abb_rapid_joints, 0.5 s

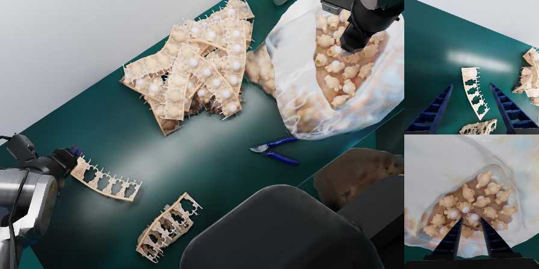R joints -36 -84 52 -63 -98 63 -123, 310 -559 148, 1 0 -100, 34 -94 0, 42. L joints -54 44 -59 -76 -118 -56 -147, 472 159 97, 27 -17 -95, 23 -94 24, 82. Camera 139 7 1182, 19 -14 -97, -58 -81 0
T_ROB_R: MoveAbsJ [-35.6,-83.6,51.8,-63.0,-97.8,62.5,-122.8], vmax, fine, tool0;
T_ROB_R: g_MoveTo 41.9;
T_ROB_L: MoveAbsJ [-53.9,43.7,-58.9,-75.8,-117.6,-56.1,-147.1], vmax, fine, tool0;
T_ROB_L: g_MoveTo 81.5;

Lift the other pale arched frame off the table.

T_ROB_R: g_MoveTo 42.2;
T_ROB_L: MoveAbsJ [-51.8,38.5,-54.3,-68.4,-120.1,-55.8,-143.5], vmax, fine, tool0;
T_ROB_L: g_MoveTo 81.9;
